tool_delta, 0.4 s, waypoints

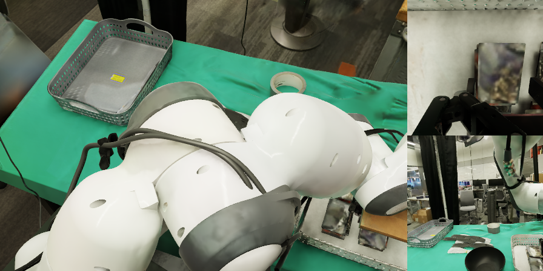R 380 896 366, 6 100 -2, -93 6 37, 64. Camera 961, 0 83 56, 100 0 0

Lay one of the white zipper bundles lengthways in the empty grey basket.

R497506467500500501499
